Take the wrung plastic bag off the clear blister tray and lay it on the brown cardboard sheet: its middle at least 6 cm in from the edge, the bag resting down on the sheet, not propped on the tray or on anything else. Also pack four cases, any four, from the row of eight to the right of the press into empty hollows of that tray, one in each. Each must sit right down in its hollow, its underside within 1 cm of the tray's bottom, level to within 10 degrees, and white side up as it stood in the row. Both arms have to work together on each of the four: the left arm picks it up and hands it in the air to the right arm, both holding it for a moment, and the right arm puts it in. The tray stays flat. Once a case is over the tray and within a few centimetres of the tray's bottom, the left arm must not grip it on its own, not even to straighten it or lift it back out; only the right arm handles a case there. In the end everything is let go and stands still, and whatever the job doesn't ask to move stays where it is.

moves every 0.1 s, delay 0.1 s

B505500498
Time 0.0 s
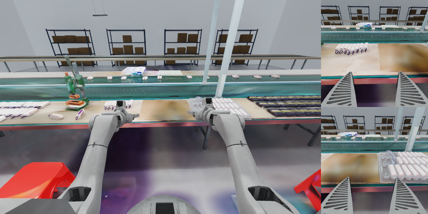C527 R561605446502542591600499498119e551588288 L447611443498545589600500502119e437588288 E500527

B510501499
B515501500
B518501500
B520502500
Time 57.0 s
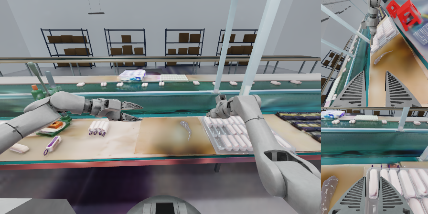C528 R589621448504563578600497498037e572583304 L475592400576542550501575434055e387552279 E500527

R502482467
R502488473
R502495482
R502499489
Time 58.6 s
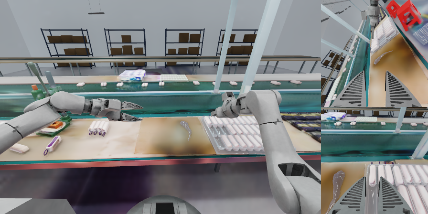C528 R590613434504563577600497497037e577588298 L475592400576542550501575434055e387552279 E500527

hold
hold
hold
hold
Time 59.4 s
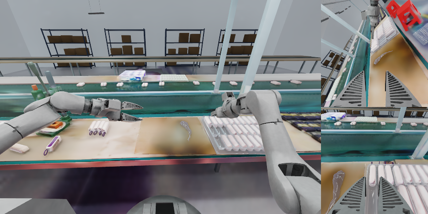C528 R590613434504563577600497497037e577588298 L475592400576542550501575434055e387552279 E500527

hold
hold
hold
hold
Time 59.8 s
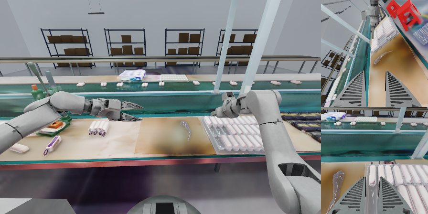C528 R590613434504563577600497497037e577588298 L475592400576542550501575434055e387552279 E500527

done
